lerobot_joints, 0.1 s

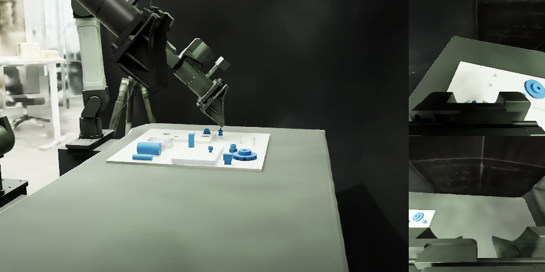R joints 1 71 70 -40 0 -1, 337 -243 236, 75 2 -66, 3 -100 1, 73. L joints 14 87 41 3 0 0, 360 336 59, 72 18 -67, 23 -97 -1, 32. Camera 558 -1025 333, -17 96 -22, 98 18 0
{"right_j1.pos": 0.9, "right_j2.pos": 71.4, "right_j3.pos": 70.5, "right_j4.pos": -40.2, "right_j5.pos": 0.0, "right_j6.pos": -0.9, "right_grip.pos": 99, "left_j1.pos": 13.5, "left_j2.pos": 86.5, "left_j3.pos": 41.3, "left_j4.pos": 2.9, "left_j5.pos": -0.2, "left_j6.pos": 0.0, "left_grip.pos": 43}

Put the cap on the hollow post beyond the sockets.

{"right_j1.pos": 0.9, "right_j2.pos": 71.4, "right_j3.pos": 70.5, "right_j4.pos": -40.2, "right_j5.pos": 0.0, "right_j6.pos": -0.9, "right_grip.pos": 99, "left_j1.pos": 7.1, "left_j2.pos": 84.9, "left_j3.pos": 43.4, "left_j4.pos": 1.2, "left_j5.pos": -0.8, "left_j6.pos": 0.0, "left_grip.pos": 43}
